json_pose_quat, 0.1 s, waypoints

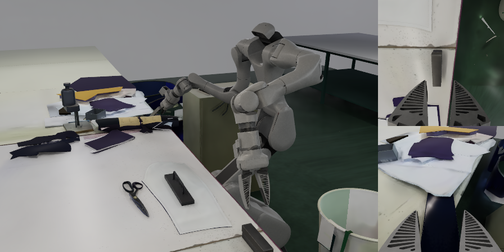R 377 -689 19, 37 -59 -71, -85 -53 -1, 101. L 414 718 155, 0 38 -92, -100 0 -1, 63. Camera 1003 1692 833, -32 -88 -34, -94 34 0
{"right": {"position": [0.377, -0.689, 0.019], "rotation": [0.182, 0.808, -0.451, 0.333], "gripper": 0.101}, "left": {"position": [0.414, 0.718, 0.155], "rotation": [0.139, -0.694, 0.693, 0.135], "gripper": 0.063}}

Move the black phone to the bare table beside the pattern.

{"right": {"rotation": [0.181, 0.808, -0.451, 0.333]}, "left": {"gripper": 0.065}}
